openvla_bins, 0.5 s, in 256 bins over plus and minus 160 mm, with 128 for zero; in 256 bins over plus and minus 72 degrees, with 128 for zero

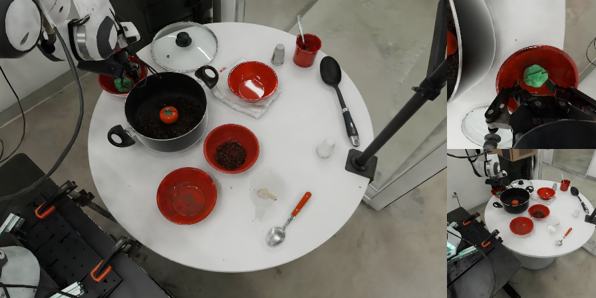R -331 -233 1072, 1 45 89, -96 -24 13, 68. Camera 871, -1 -45 -89

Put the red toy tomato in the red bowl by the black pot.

127 120 111 128 128 128 199
